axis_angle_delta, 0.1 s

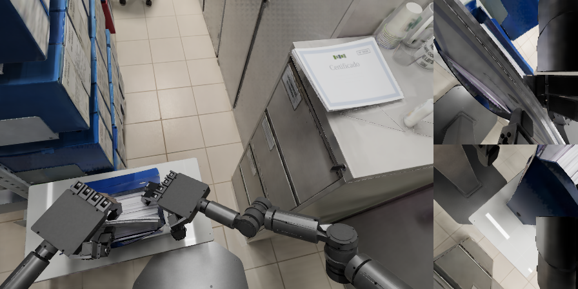R 370 29 238, -29 -6 -96, -96 -4 29, 138, tips -103 -8 162, -192 -154 131, -170 -175 125, -51 -80 43, -35 -101 41. L 364 219 355, -2 -13 -99, 100 -7 -1, 3, tips -117 72 126, -109 86 124, -74 83 91, -47 84 40, -29 104 40. Camera 175 27 1191, 42 -19 -89, -22 -97 11

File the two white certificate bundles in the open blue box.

right position: 0.0 0.0 0.0; rotation: -0.31 -0.94 0.17 0.1; gripper: 13.7; thumb: 0.0 -0.1 0.0; ring: 0.0 0.0 0.0; little: 0.0 0.0 -0.1
left position: 0.0 0.1 -0.5; rotation: -0.77 0.49 0.41 0.2; gripper: 0.0; thumb: 0.0 0.0 0.0; index: 0.0 0.0 0.0; middle: -0.1 0.1 0.0; ring: 0.0 0.0 0.0; little: 0.0 0.0 0.0
